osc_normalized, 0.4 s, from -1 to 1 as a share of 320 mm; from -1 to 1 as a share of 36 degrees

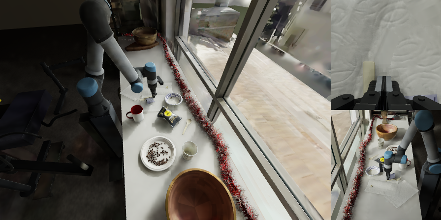R 416 98 23, 1 0 -100, 21 -98 0, 1. Camera 319 -729 836, 15 62 -77, 97 -23 0

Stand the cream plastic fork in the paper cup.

[-0.017, 0.044, 0.001, -0.001, 0.015, 0.000, 1.00]
